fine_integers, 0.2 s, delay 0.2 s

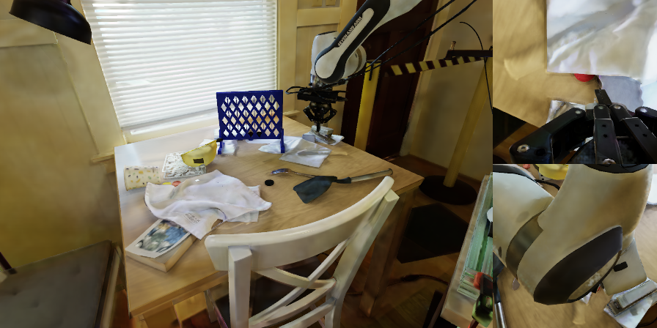R 616 -135 90, 4 -7 -100, 96 27 2, 0. Camera 132 741 470, 64 -60 -48, -71 -70 -6
61606,-13482,8980,18568,24387,-452,33

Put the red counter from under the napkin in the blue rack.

61215,-15143,5145,19392,24739,-25,19
